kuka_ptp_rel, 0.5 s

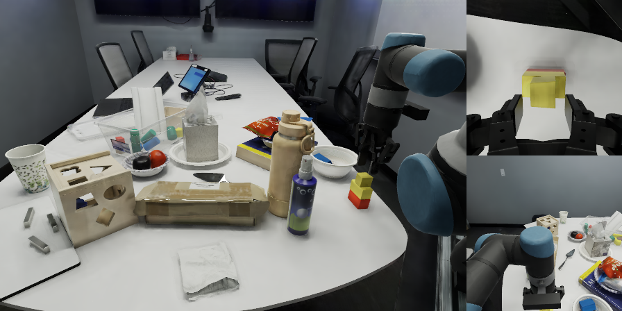R joints -238 -106 147 -132 -89 77, 268 -167 122, 3 -1 -100, -71 71 -3, 40. Camera 192 551 437, 51 -75 -43, -82 -57 2

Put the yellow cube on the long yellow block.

PTP_REL {A1 -1.28, A2 -8.11, A3 -2.20, A4 10.29, A5 0.04, A6 -1.28}
GRIP(80.1)
